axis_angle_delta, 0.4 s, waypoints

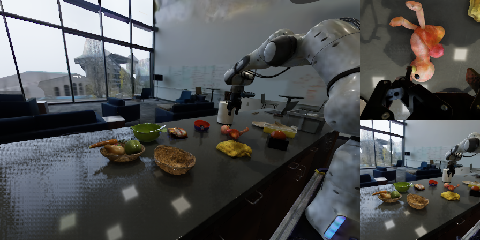R 609 -423 178, -1 3 -100, 2 100 3, 87. Camera 47 541 413, 75 -60 -28, -61 -79 6

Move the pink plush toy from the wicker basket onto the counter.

position: 0.2 -0.4 -0.6; rotation: -0.94 -0.12 0.32 1.4; gripper: 8.7
